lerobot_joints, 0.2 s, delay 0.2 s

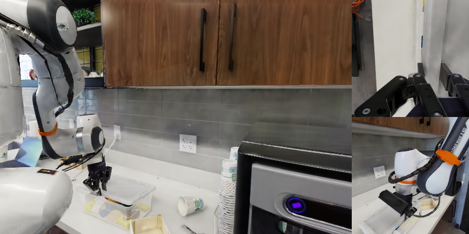R joints 41 -1 -8 -151 -14 157 129, 382 250 144, 14 1 -99, 98 11 14, 25. Camera -71 -420 562, 84 53 -12, 54 -84 2
{"j1.pos": 40.6, "j2.pos": -0.6, "j3.pos": -7.6, "j4.pos": -151.3, "j5.pos": -13.9, "j6.pos": 156.8, "j7.pos": 128.8, "grip.pos": 28}

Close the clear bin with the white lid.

{"j1.pos": 39.9, "j2.pos": -1.6, "j3.pos": -6.9, "j4.pos": -151.9, "j5.pos": -13.3, "j6.pos": 156.5, "j7.pos": 127.9, "grip.pos": 0}
